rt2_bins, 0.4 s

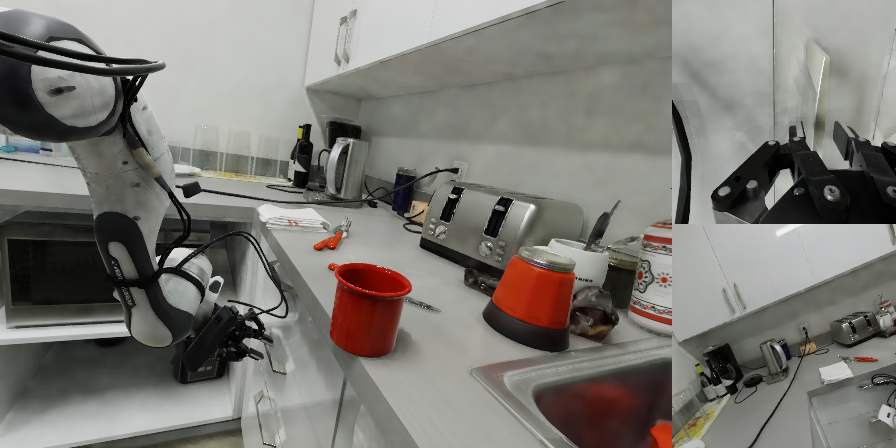R 743 -64 -265, 57 -62 -54, -38 39 -84, 35. Camera 128 -400 222, 92 31 -23, 35 -92 16

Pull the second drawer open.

0 128 128 128 127 129 128 153
